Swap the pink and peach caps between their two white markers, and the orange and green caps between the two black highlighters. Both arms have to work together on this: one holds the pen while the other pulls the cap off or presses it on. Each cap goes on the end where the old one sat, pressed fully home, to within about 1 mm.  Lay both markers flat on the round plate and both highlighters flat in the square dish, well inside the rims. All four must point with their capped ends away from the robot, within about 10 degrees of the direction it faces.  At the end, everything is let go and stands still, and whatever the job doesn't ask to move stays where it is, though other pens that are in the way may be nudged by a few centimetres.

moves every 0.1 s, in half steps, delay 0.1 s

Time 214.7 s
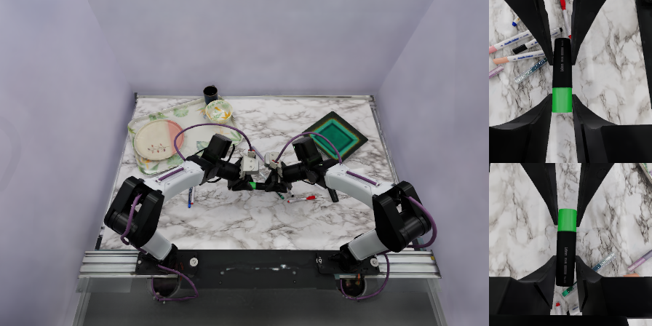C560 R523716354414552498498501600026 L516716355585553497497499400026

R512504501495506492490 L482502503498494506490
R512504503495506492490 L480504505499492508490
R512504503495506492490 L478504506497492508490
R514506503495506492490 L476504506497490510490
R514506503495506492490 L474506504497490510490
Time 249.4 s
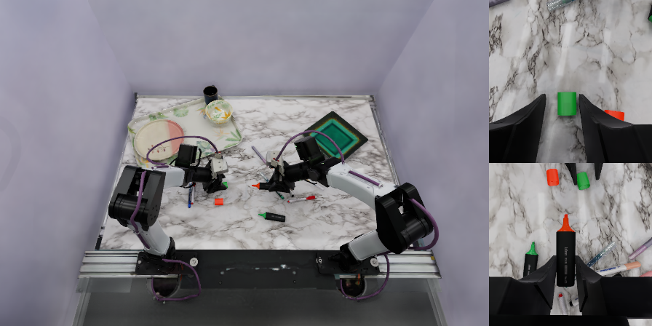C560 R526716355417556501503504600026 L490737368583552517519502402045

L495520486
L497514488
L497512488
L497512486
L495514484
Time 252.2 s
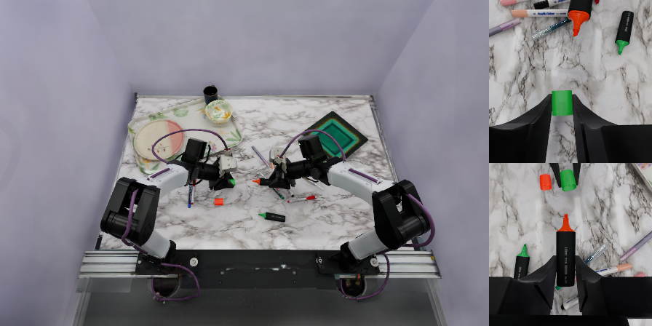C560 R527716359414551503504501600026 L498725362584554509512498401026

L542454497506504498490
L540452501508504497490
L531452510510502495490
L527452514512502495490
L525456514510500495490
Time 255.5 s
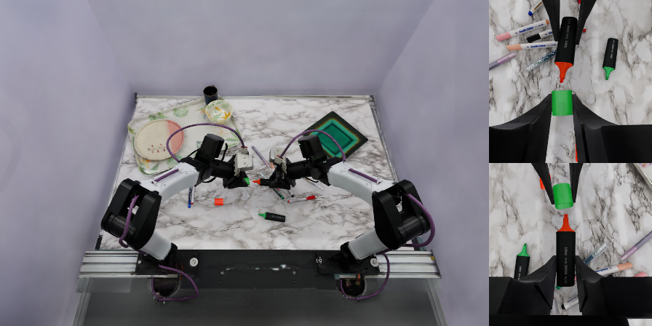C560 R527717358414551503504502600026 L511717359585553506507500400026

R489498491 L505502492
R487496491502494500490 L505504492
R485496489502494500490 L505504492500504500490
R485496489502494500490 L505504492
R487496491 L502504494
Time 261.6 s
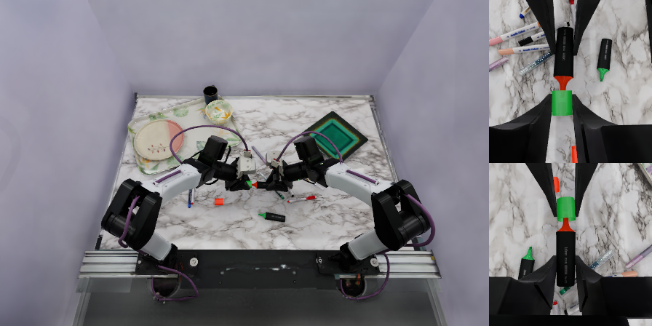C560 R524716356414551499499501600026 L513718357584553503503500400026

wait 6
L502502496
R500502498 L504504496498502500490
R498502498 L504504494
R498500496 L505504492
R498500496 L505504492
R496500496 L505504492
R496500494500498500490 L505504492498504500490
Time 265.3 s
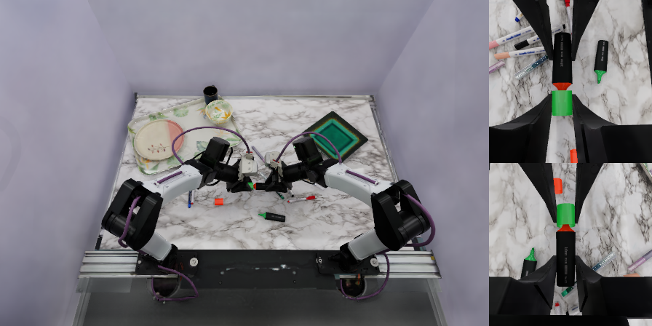C560 R523716355414551497498502600026 L514718355585553501501500400026

L500506494
L498506494
L498506494
L498506496
L498504496
L498504498
L498504500
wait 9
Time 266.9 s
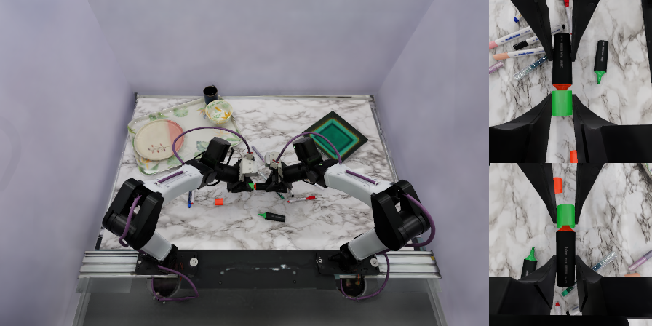C560 R524717354414551498498502600026 L515718355585553500500500400026

hold
R498500500 L498500498
R496500496500498500490 L500500496
R494500496 L502500496500502500490
R494500494 L504500494
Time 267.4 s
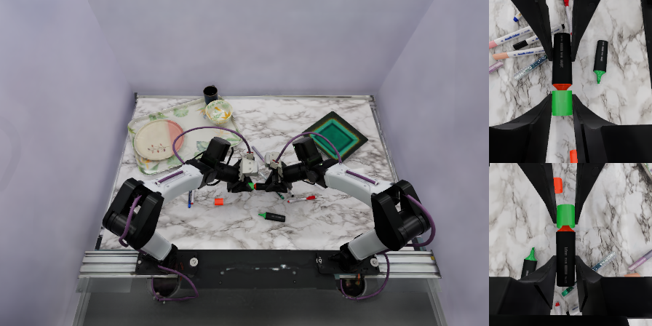C560 R523717354414551498498501600026 L515718355585553500500500400026

R494500494 L506500494
R493498492500496500490 L507500491
R492498495500496502490 L510498493502504498490
R488498495502494504490 L512498495504504496490
R484498495502494506490 L516498495504506494490
R482498495505492508490 L520496497505508492490
R476498496505490510490 L524496496507508489490
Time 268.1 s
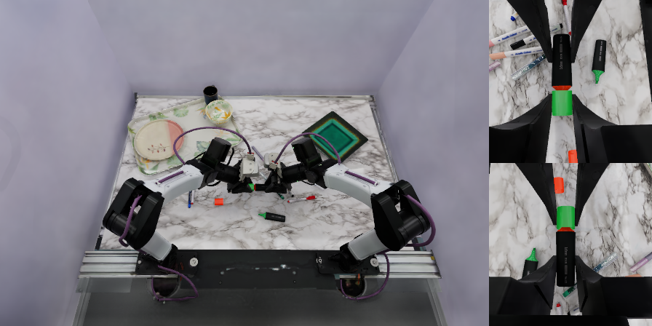C560 R523717354415552497498502600026 L515719354584554499500499400026

R472494496507488514490 L528492498511510485490
R470492498507488514490 L526488500511510485490
R472490496507488514490 L526488498511510485490
R470488496505488514490 L524486498509510487490
R470488496505488514490 L524484496509510487490
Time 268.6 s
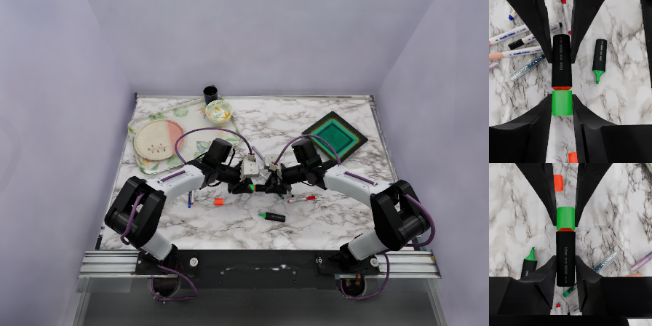C560 R523718354415552498498501600026 L515720354584554499499499400026

R469486494505488514490 L524484496509510487490
R470486496505488514490 L524484496509508485490
R480486496503490510490 L516486497507506489490
R488484497500494506490 L512482497506504494490
R488480499502494506490 L512478499506504494490
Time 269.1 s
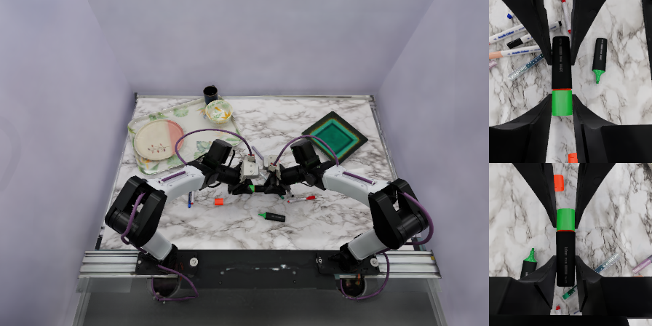C560 R523719353415552497497501600026 L515721354584554499499499400026

R492480499500496506490 L508478499504502496490
R496480500500498502490 L504480500
R496480500 L504478500
R496480500 L504478500
R496480500 L504478500
R496480500 L504478500
R496480500 L504478500
R496482500 L504480502
R496484502 L504480502
R496488502 L504486502
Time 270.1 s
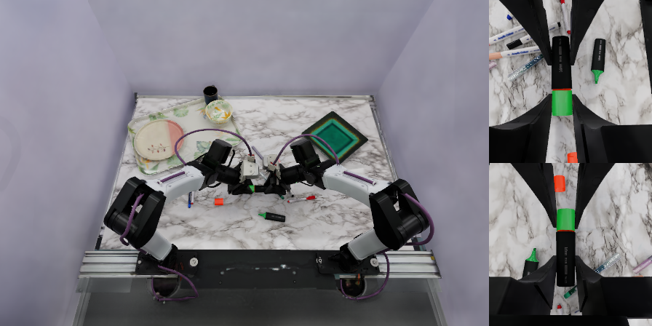C560 R523718353415553497497502600026 L515720353584554499499499400026

R496492502 L504490502
R496494502 L504492502
R496496502 L504494504
R496496502 L504494502
R496496502 L504494502
R496496502 L504494502
R496496502 L504494504
R496496502 L504494504
R496496502 L504494502
R498496502 L504494502
R498496502 L504494502
R496496502502498504490 L506494504
R494496502 L508494503
R490496501503496508490 L512494503504504494490
R484496501505494510490 L518494503505506492490
R478496500507492514490 L522492502507508489490
R474496500507488516490 L528492504509510485490
R474496500509488515490 L528492504509510485490
R474496500507490516490 L528492502509510487490
R474498498507490516490 L528494502509510487490
R474498498507490516490 L528494502509510487490
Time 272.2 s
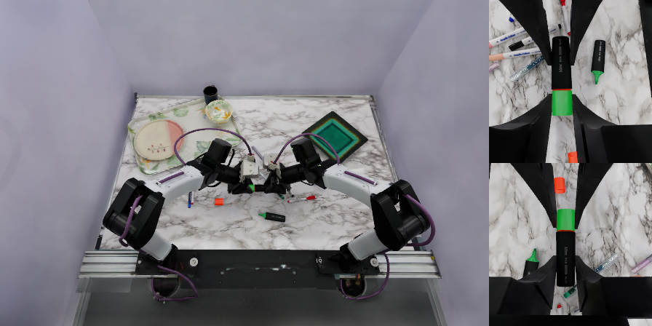C560 R523717353415552497497502600026 L515719354585553499499500400026

R474498498507488516490 L528492502509508487490
R474498498507488516490 L528494502509508487490
R480498499507492512490 L522494500507506489490
R486498499505494508490 L514494501504504494490
R488498499502494506490 L512494501504504494490
R492498499502496504490 L508496501502502498490
R498498500500498502490 L502496500500500500490
L502496500
L504496500
L504496500
L504496500
L504496500
L504496500
L504496500
L504496500
L504496502
L504496500
L504496502
L504496500
L504496500
R496498500 L506496502
R494498500502498504490 L506496502502502498490
R490498499502496506490 L512496501504504494490
R484498499505494508490 L518496501505506492490
R478498498507492512490 L524496500507508489490
R474500498507488514490 L528494502509510485490
R474498498509490513490 L528494502509510485490
R474498498507490514490 L528494502509510485490
R474500498507490514490 L528496500509510487490
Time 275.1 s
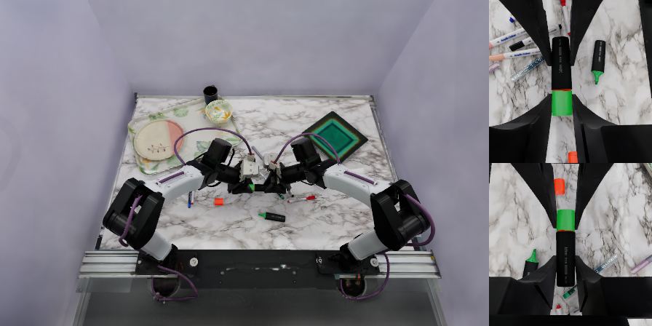C560 R522717353414551497497501600026 L515719354585553499499500400026

R476500496507490514490 L528496500509510487490
R476500496507490512490 L528496500509510487490
R476500496507490512490 L528496498507510487490
R482502495505492510490 L520498499505508490490
R488502497502494506490 L514498499504506494490
R490502497502496504490 L512498499504504494490
R496502496500496502490 L508498497502502498490
R500502498498498500490 L502500498500500500490
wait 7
R500502496
hold
hold
hold
hold
hold
R500502496 L502500498500502500520
L502500498500502500520
L502500498500502500519
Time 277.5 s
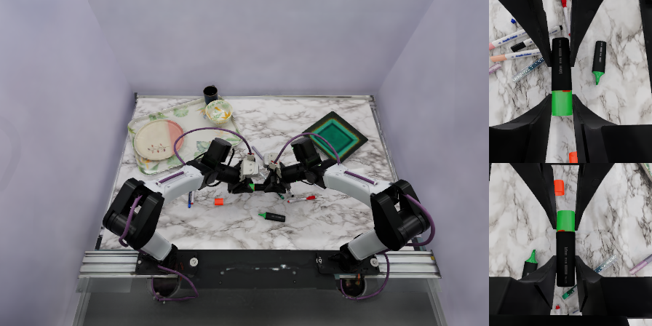C560 R521715354413549496496500600026 L516718353585552498497500400034

R510520495495504492490 L491508511500494504500
R518532497495508486490 L483516513499490508500
R520534497495508486490 L483516513499490508500
R520532497495508486490 L483516511499490508500
R518532497493508486490 L483516511499492508500
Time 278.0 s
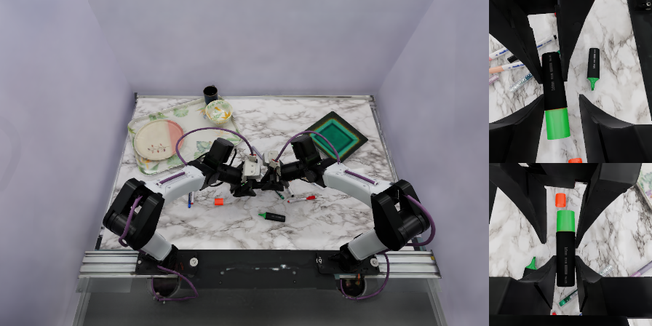C560 R519713354411546494493498600026 L518716352587550495494501400045

R518530495493508484490 L486514507499492508500
R521526492491506487490 L482514505496494506500
R523520490491502491490 L480512501496496504500
R527504492494502496490 L462508499
R530492496 L448506496500498502500
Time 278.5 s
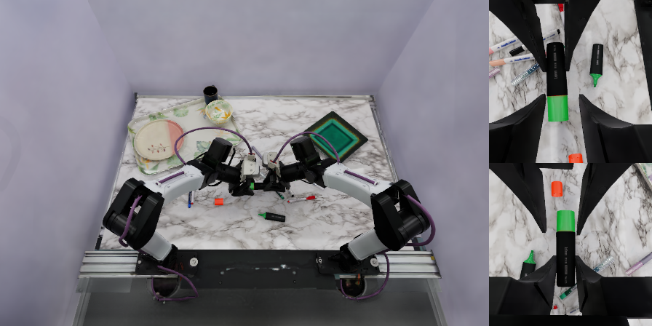C560 R522716354415552497496499600026 L516717353585552498498500400045

R540482505496508502490 L427502485500498502505
R547476513496512504490 L416498474500500500505
R541474511496510504490 L428496469
R546480519494516504490 L427502465498504496506
R550484526494522504490 L427510459496504496505
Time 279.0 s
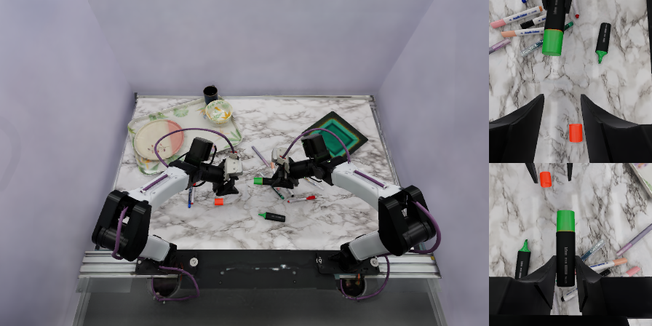C560 R530714358415553505505499600026 L501717355584554506505502400050

R546484529494522504490 L435514457496504496500
R553488536494528504490 L445516462496506496500
R555492540494532506490 L459522463498508494500
R551494538492532507490 L469524464496508494500
R556492546496536506490 L480530467496508494500
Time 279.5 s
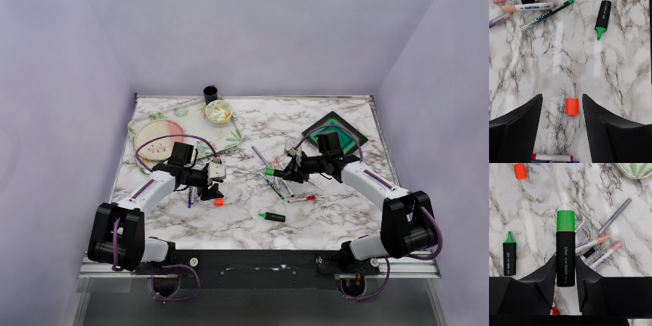C560 R541713366418554519522499597026 L488719352583555508509502400054

R556486554499536508490 L492526475498508494500
R550486552501534508490 L503522480497508492500
R556486558501536508490 L505520484497508492500
R557488560501538508490 L507516489497506492500
R550488554501534508490 L507516491497506492500
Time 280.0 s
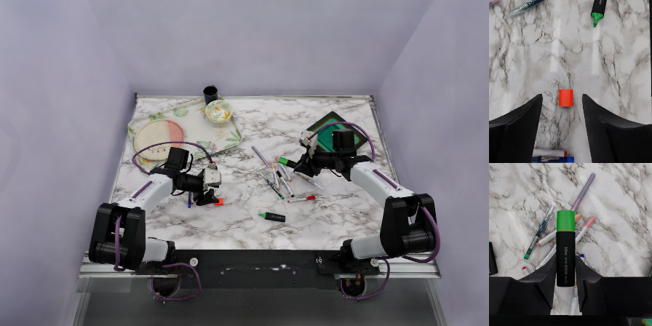C560 R554713376425554539546500589026 L485723350583556507508501400054

R556490558501536508490 L509514489497506492500
R559492562501538508490 L509510489497506492500
R552494558501534508490 L509506491497506492500
R557494564500538506490 L509506491497506492500
R559492570502538506490 L509506491497506492500
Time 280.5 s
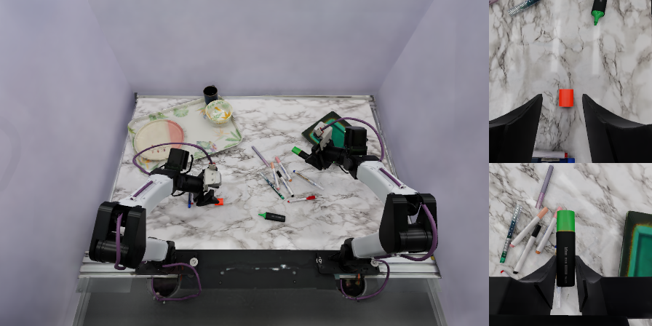C560 R566713385436555554565500576026 L485724349583555507507502400054

R555486568504536506490 L507506491497504492500
R562480576507538508490 L506502494498502494500
R564470583509540507490 L502498498
R558464582513536507490 L500498500
R563464586512538505490
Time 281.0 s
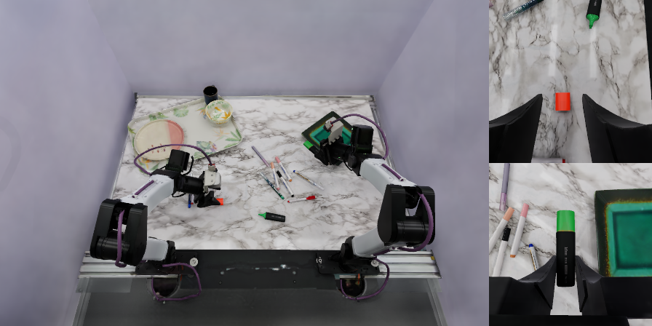C560 R578716393451557566581501559026 L486725348585552505506500400054

R567466585512540505490
R560468582512538505490
R566468583512540505490
R571466585512542505490
R566466581512538505490
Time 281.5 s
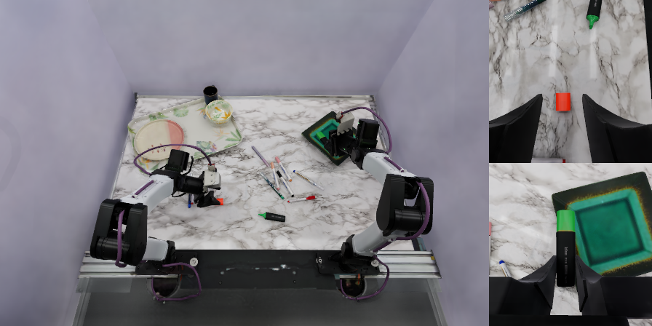C560 R590717403468557575592500540026 L486725348585552505506500400054

R571466585514540505490
R572468585512542505490
R562470576512536505490
R562478574514536505490
R557486566514532505490
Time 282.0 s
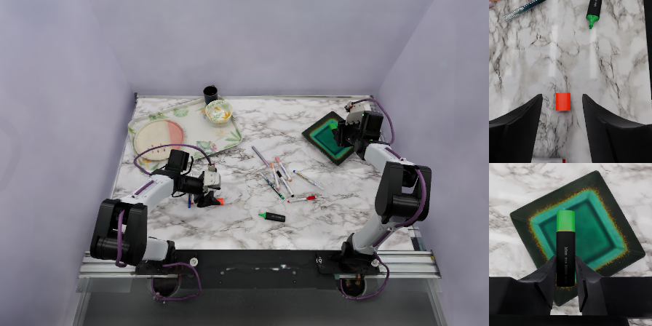C560 R600717412484558580598499520026 L486725348585552505506500400054

R544486557514526503490
R534492552514520503490
R526492546516514503490
R522492547518512505490
R517488541516508505490
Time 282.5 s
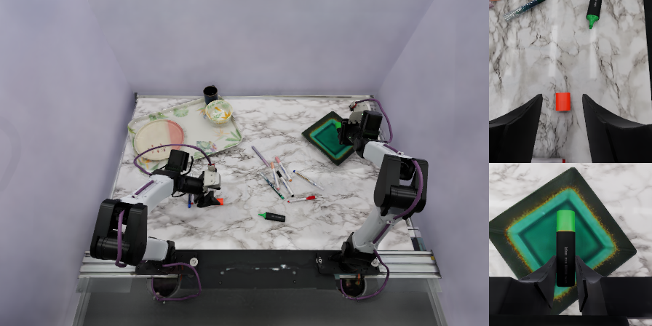C560 R606722416494558581600498508026 L486725348585552505506500400054

R513488535516506505490
R510488531514506505490
R508492529514504505490
R506502526512504505490
R506502522510502505490
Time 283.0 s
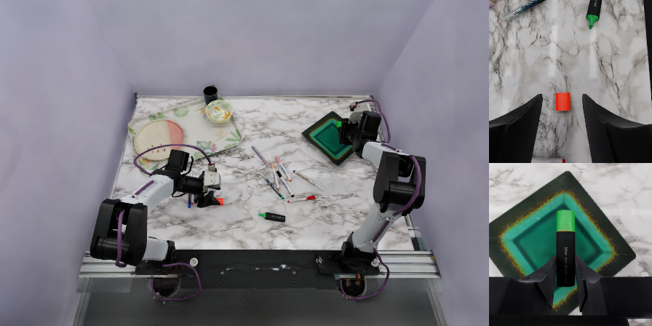C560 R607723418496556583600498506026 L486725348585552505506500400054

R505504520510502505490
R505508516508502505490
R503506514508502505490
R503504512506502506490
R503500512506502506490
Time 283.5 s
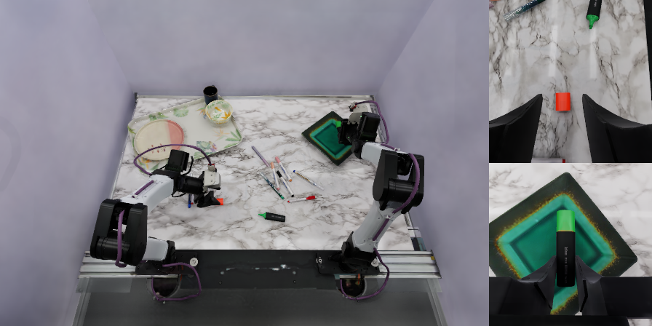C560 R607725419496555583600498506026 L486725348585552505506500400054

R503498514508502505490
R503496514508502505490
R503498514508502505490
R503498510506502504490
R502500506
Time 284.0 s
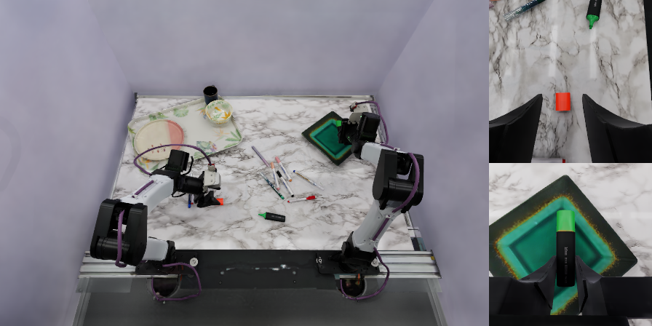C560 R608725420497553584600499505026 L486725348585552505506500400054

hold
hold
hold
hold
hold
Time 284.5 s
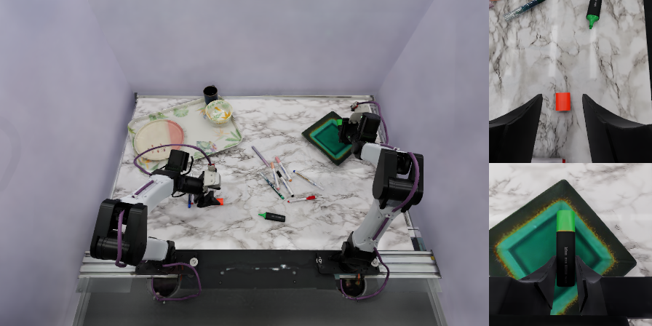C560 R608725421497552586600499504026 L486725348585552505506500400054

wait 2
R500510498
R500516498
R502534496
R502546498
R502548500
R500544504
R501524508
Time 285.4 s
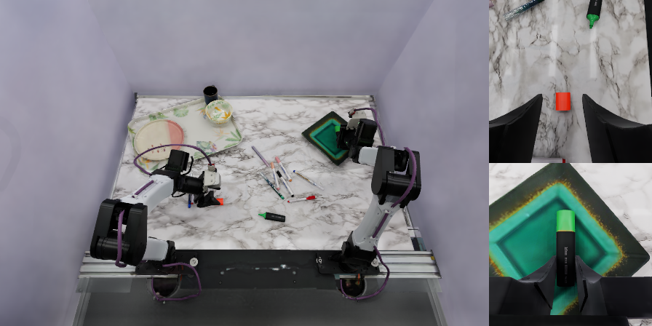C560 R609734419497554584600500504026 L486725348585552505506500400054

R498512506
R498512500
R498510496
R498510496
R498510496
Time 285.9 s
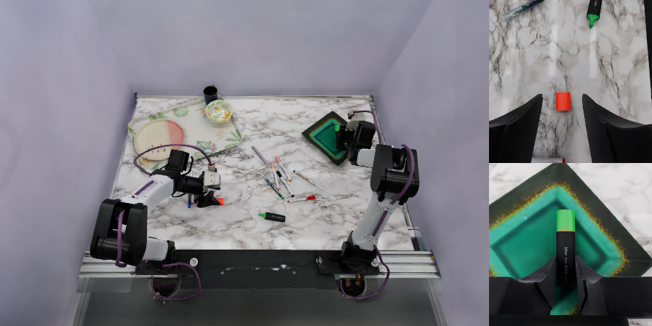C560 R609735421497551586600499504026 L486725348585552505506500400054

R498510496496498500514
R498510496496498500514
R498510496496498500513
R496508494
R496506494
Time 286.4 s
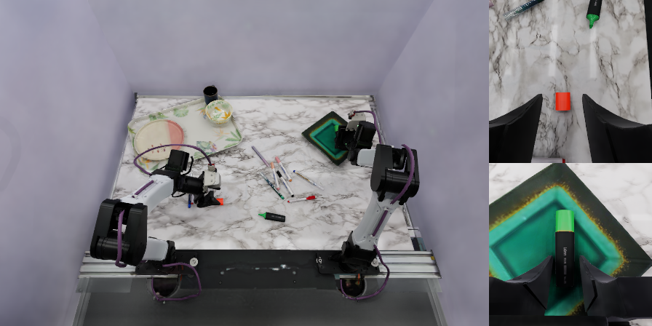C560 R609735421497550586600499504038 L486725348585552505506500400054

R496502494
R496494494
R496486494
R496472494
R496456494
R496434496
R498410500
R496386502502498500500
R492364507510496497500
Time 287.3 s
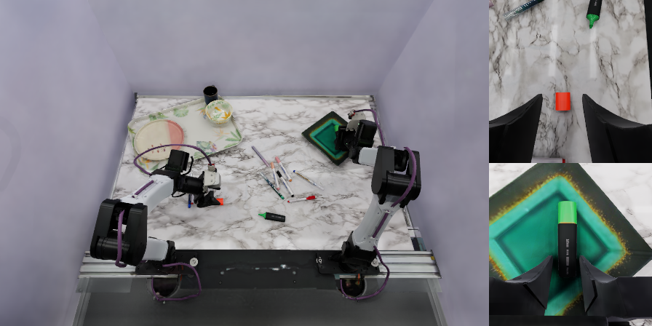C560 R608734418496557582600501504038 L486725348585552505506500400054

R479364492512488497500
R466376476512480497500
R453404455510472497500
R442428442510466497500
R439454438506466498500
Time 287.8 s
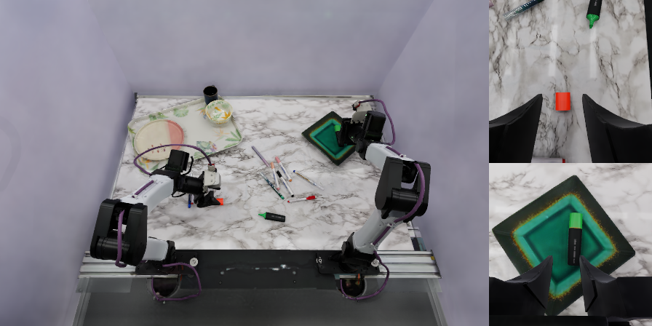C560 R605717414490554583599501511038 L486725348585552505506500400054

R433470433504462498506
R429470435506460498506
R427470429508458497500
R424466427510458497500
R423464430510458497500
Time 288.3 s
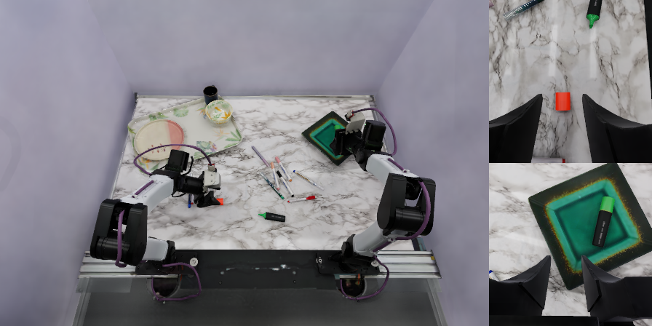C560 R594716401473555579595503531043 L486725348585552505506500400054

R425468429510458499500
R424472427508456499500
R426476423508456499500
R426478423506458500500
R424480421506458500506
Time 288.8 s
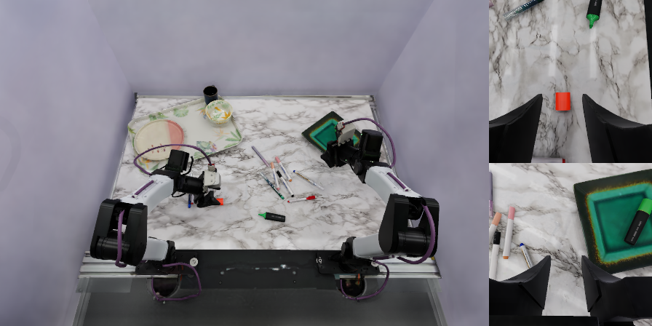C560 R582714388455554572586503552043 L486725348585552505506500400054

R424482419506458500506
R428484419506458500500
R428486419504458500500
R430486419504458500500
R430488417504458500500
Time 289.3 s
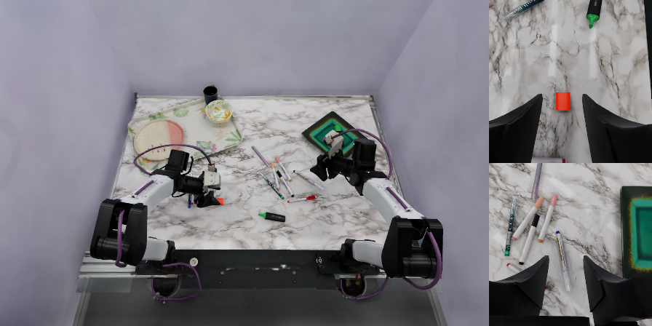C560 R569713374440553560571502570049 L486725348585552505506500400054

R431490413504458500500
R431492413502458500500
R433492415502458502500
R433492415502460502506
R435494413502460502506
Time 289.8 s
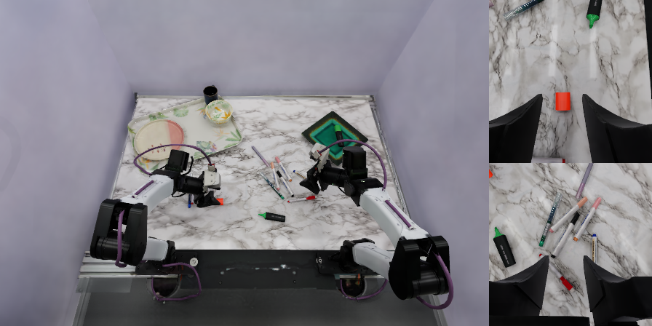C560 R557712360427552544553501585050 L486725348585552505506500400054

R435492415502460502500
R437494414502460502500
R439498414500462502500
R448500424500466500500
R453508429502470502500
